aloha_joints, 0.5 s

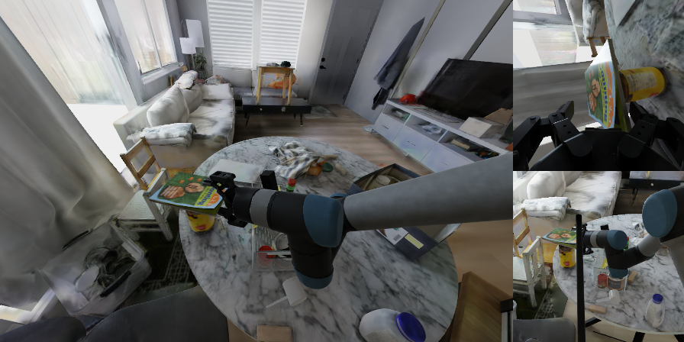R joints -170 -49 104 -212 -81 90, 723 305 191, 87 32 -39, -39 -6 -92, 82. Camera 436 405 517, 59 -50 -63, -61 -79 5
[-2.966, -0.861, 1.818, -3.693, -1.407, 1.577, 0.96]

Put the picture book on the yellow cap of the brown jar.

[-2.987, -1.010, 2.001, -3.727, -1.388, 1.569, 1.00]
